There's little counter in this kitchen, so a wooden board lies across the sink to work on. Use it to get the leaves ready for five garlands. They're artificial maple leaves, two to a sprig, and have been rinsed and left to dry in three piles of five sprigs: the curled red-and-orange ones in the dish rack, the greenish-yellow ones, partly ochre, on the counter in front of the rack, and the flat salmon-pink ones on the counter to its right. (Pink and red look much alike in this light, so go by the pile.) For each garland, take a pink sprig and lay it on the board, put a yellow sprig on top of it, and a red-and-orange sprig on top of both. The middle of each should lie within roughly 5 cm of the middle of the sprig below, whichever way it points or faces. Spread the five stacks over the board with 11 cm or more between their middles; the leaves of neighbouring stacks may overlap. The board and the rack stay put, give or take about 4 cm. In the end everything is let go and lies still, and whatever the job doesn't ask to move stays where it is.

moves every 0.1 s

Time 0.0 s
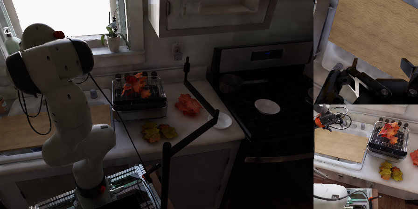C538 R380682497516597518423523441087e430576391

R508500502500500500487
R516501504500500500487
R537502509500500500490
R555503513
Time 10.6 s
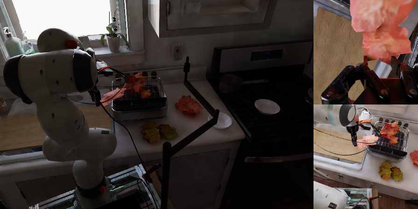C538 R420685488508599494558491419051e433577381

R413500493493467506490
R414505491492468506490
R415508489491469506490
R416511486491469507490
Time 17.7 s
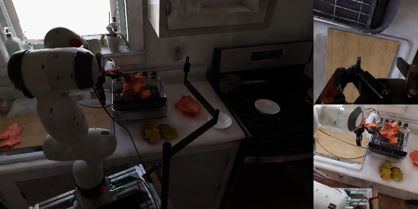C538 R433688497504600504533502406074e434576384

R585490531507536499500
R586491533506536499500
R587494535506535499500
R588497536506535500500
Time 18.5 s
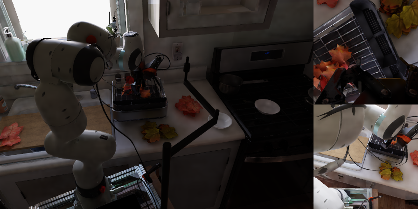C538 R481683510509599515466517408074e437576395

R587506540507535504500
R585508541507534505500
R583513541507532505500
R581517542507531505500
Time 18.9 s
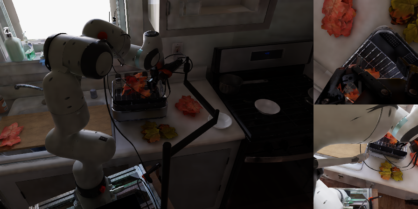C538 R508683518512597519432522430074e442579410

R577523543506528505500
R574528544505525505500
R569536548505521505500
R565543551504518505500
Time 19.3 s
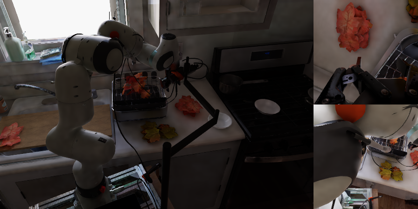C538 R527689527512597522416522450074e449585426

R562550556504515504500
R559556560503513503500
R552554559503509503500
R547551556502506503500
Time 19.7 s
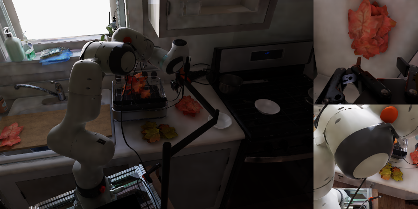C538 R542701539514596522410522462074e457597442

R537541546502503503500
R528532537502502503500
R517522526502501504500
R508515518501500504500
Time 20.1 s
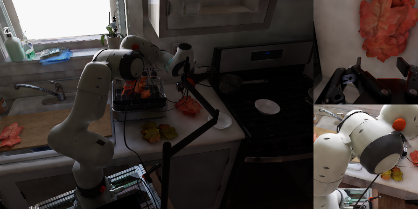C538 R551708547516596523409523465074e463608450

R503510513501500504500
R500509510501500504500
R499510508501500504500
R499511506501500505500
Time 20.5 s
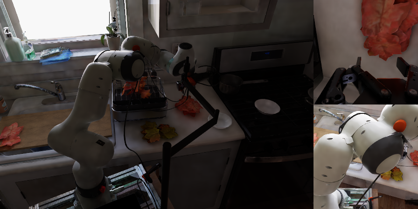C538 R551708549515596523409522465074e464609451

R500511505500500504500
R501508504
R501504503
R500501502
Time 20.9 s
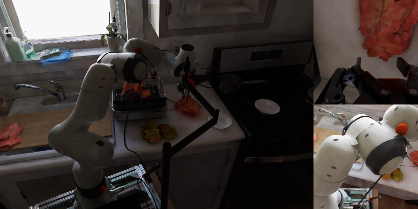C538 R551711550512597523408520466074e466612452

hold
R499498499
R499498498
R499499498
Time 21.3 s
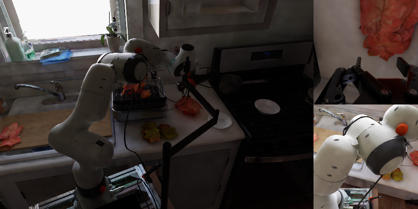C538 R551711551512596523408520465074e466612452

R499499498
R499499498
R499499498
R499499498
R499499498
R498502502500500501500
R497505507499500503500
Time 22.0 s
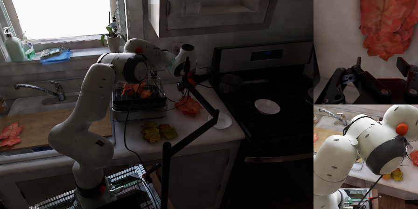C538 R551711550511597523408519465074e466613452

R498506509498500504500
R500507511498500504500
R501512514497500506500
R501517516495501507500
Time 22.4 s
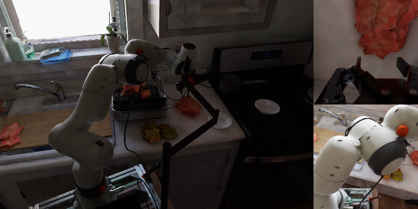C538 R548712551505598520408512463074e468615453

R502525517495501508500
R504531518494502507500
R506534517496503505500
R507534516498504502500
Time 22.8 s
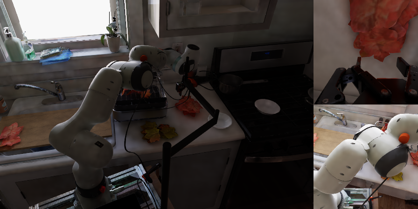C538 R548718553497599515408503461074e472624456

R507529514499504500500
R505523511500503499500
R504514510500503499500
R504507508501503499500
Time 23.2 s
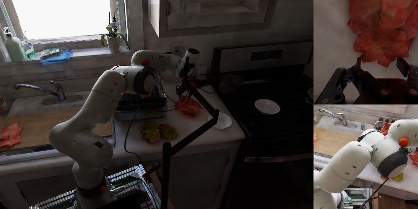C538 R548725555497599514408502461074e473630458

R505504507501504499500
R504503506501504499500
R504504506500504499500
R503505506500503499500
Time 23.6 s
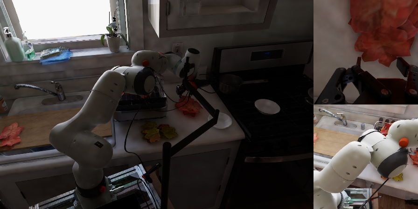C538 R548724556497599514407503462074e474631458

R503505505500502499467
R503504503500501499467
R503502501500501499470
R503500500500501499478
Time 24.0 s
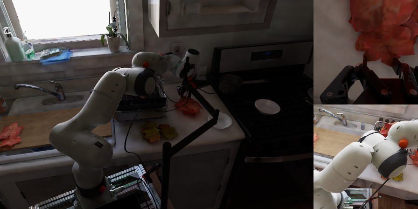C538 R549726557497599515407503464053e474632458

R502499500500500499488
R501499499500500499490
R500500499500500499490
R500500499499500499490
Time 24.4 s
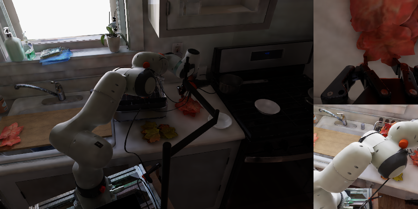C538 R549725557498599515407503464051e474633458

hold
hold
hold
hold
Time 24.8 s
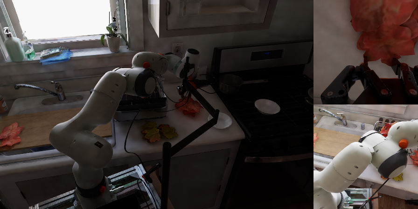C538 R549725557498599514407504464051e474632458

R499494499
R499489500
R498478495
R497469490
R494464473500500501490
R489463456
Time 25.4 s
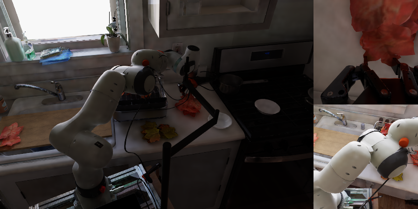C538 R550719556500599516406505465051e473628456

R483464439500500502490
R476465429
R467462428502499502490
R460459430502499502490
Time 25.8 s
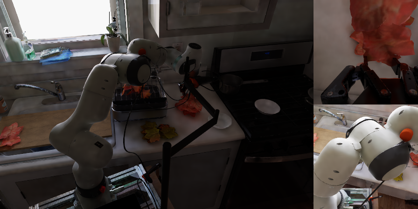C538 R548709542499599517406505467051e468610448

R452455439503499501490
R447452446503499501490
R439453455503499500490
R434456460503500500490
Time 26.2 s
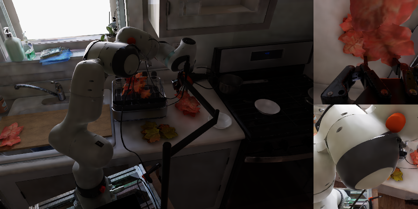C538 R536696531499598519406506467051e459594436

R427462465503501500490
R423466469503502500490
R418472472502503500490
R416476474502504499490
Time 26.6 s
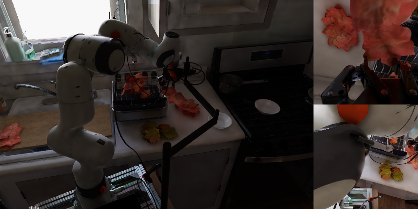C538 R515686526500598521405507468051e448583422

R413481477502504499490
R411484478502504499490
R411488479501504499490
R411490480501504499490
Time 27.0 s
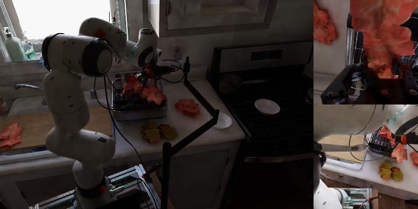C538 R492682524502598521405508471051e440578410

R412493482501504499490
R412495483500504499490
R413498484500505499490
R414500485500505498490
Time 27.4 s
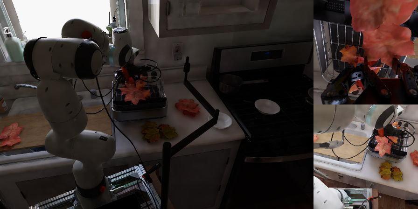C538 R461681522505598520404510474051e434576400

R416502486500505498490
R417503487499505498490
R417505489499505498490
R418506490499505498490
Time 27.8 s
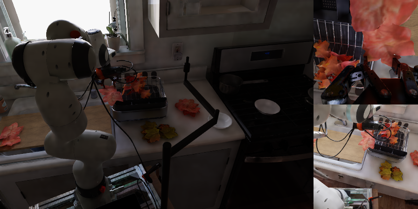C538 R433682521508598519404512477051e429576397

R419508490498505498490
R420510491498505498490
R421512492497505498490
R420514495497505499490
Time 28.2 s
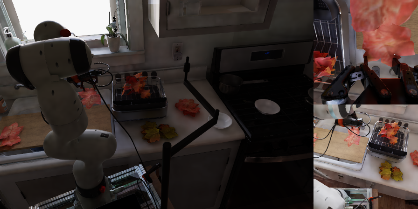C538 R406685518510597520403515480051e426576398

R420515499497505499490
R420517501496505498490
R421520502496505498490
R421522504496505498490
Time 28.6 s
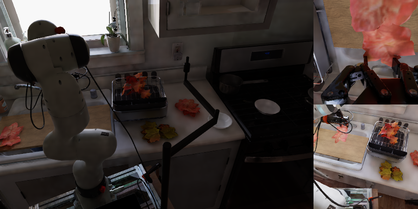C538 R380689516512597520403516482051e423578407

R422525505497505498490
R423527506497506498490
R425531506497505498490
R427534506496505498490
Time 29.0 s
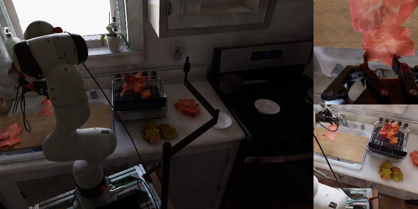C538 R355696516514597520402517485051e417582421

R433538507496504498490
R438541507497504498490
R449545507497504498490
R458548507497503497490
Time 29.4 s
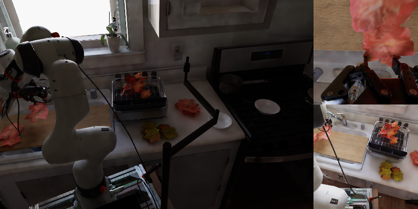C538 R335707515513597519402516487051e410591434

R474545508497503497490
R485541508498503497490
R496533508499502497490
R501526507499502497490
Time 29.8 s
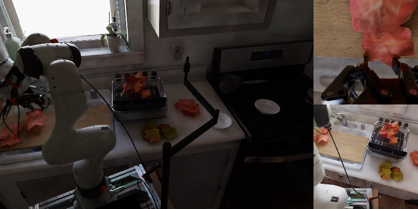C538 R329719516515598517402517488051e404599442

R503519506
R503515505
R503510504
R503507504
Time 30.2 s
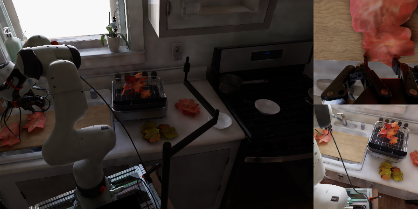C538 R329723516515598516402517488051e403601444

R504504504
R504503504
R504503503500500499514
R504503503500500499514
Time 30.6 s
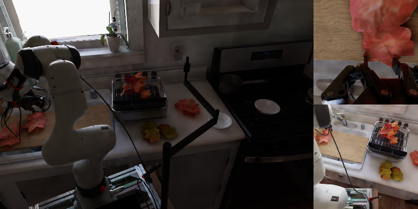C538 R329723517515597516402517488055e403601444

R504503502500500499514
R502502501500500499506
hold
hold
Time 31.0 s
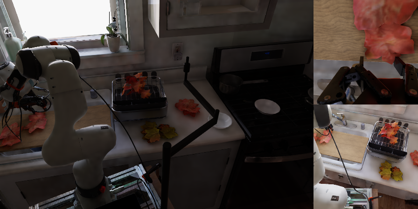C538 R330724517516597517402518488065e402601444

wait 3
R500493499
R498487497
R498474495
R498461491
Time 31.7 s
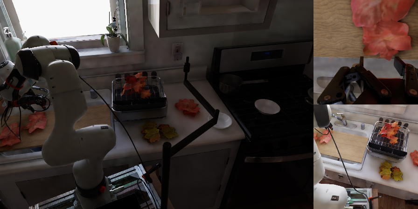C538 R328721518516597518402518489065e402601443

R507451487499502500500
R516445484499503499500
R534447484499506500509
R549452482499508500509
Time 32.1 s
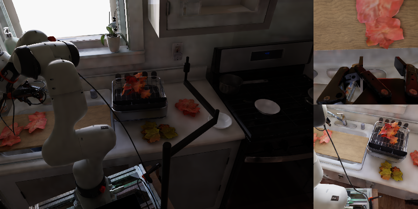C538 R330708518515597518402517494070e405595437

R566460482500513501507
R577466482500517501500
R585472482502524502500
R588476482504529504500
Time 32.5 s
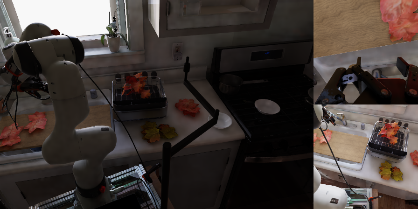C538 R349698518517597516402515512074e413586427

R589480483505535506500
R589483482506540508500
R589486483507543509500
R588488484508544510500
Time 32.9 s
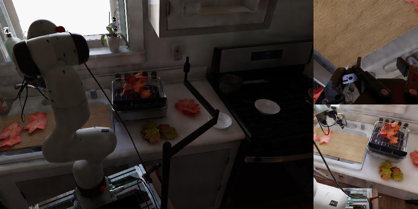C538 R375693518517597515413507549074e421580416

R587490484507545511500
R587491484507546512500
R586491485507546512500
R585492486506547512500
